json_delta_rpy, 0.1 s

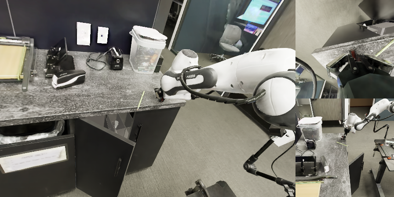R 801 -115 15, 29 -7 -96, 17 99 -2, 12. Camera 187 360 551, 69 -43 -59, -35 -90 25

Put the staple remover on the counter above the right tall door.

{"arm": {"position": {"x": -0.1, "y": 0.0, "z": -2.8}, "rotation": {"roll": 0.1, "pitch": 0.1, "yaw": 0.0}, "grip": 0.00}}
